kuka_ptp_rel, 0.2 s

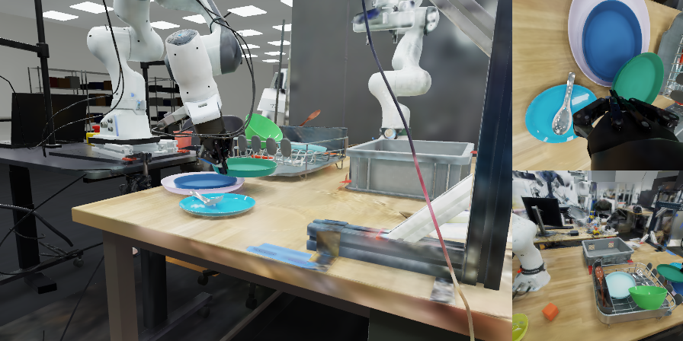R joints -26 39 4 -112 31 137 -44, 535 -153 73, 0 41 -91, 9 91 41, 3. Camera 1098 -900 237, -52 84 -18, 85 53 0

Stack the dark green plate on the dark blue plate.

PTP_REL {A1 -3.21, A2 -3.28, A3 -0.73, A4 -5.94, A5 0.49, A6 1.16, A7 -5.25}
GRIP(0.0)
